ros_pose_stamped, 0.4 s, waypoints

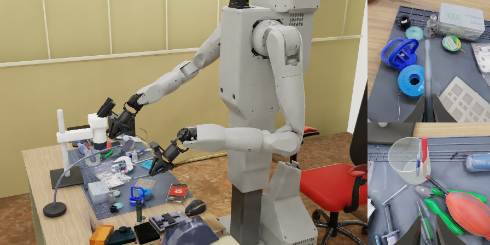R 631 -295 109, 68 13 -72, 9 -99 -9, 16. L 563 147 97, 76 3 -65, 13 -99 11, 9. Camera 1054 1679 908, -36 -87 -34, -92 38 0
right_pose: {position: {x: 0.6306, y: -0.2950, z: 0.1090}, orientation: {x: -0.928, y: -0.027, z: -0.367, w: 0.060}}
right_gripper: {position: 0.0159}
left_pose: {position: {x: 0.5635, y: 0.1470, z: 0.0969}, orientation: {x: 0.904, y: 0.083, z: 0.420, w: 0.023}}
left_gripper: {position: 0.0090}

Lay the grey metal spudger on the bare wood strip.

right_pose: {position: {x: 0.5029, y: -0.3225, z: 0.0926}, orientation: {x: -0.927, y: -0.043, z: -0.370, w: 0.042}}
right_gripper: {position: 0.0169}
left_pose: {position: {x: 0.6042, y: 0.2610, z: 0.0788}, orientation: {x: 0.912, y: 0.007, z: 0.409, w: 0.008}}
left_gripper: {position: 0.0026}
